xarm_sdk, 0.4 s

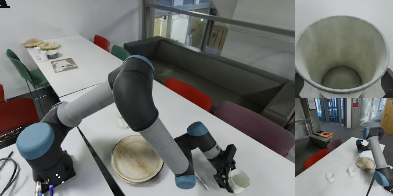R 599 -498 43, 19 -74 -64, -97 -26 0, 85. Camera 87 -523 735, 49 63 -60, 80 -60 3
arm.set_servo_cartesian([599.3, -497.9, 43.5, 179.6, -49.8, -74.8])
arm.set_gripper_position(846)

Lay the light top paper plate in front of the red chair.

arm.set_servo_cartesian([590.0, -467.2, 69.4, 179.3, -49.6, -74.9])
arm.set_gripper_position(850)
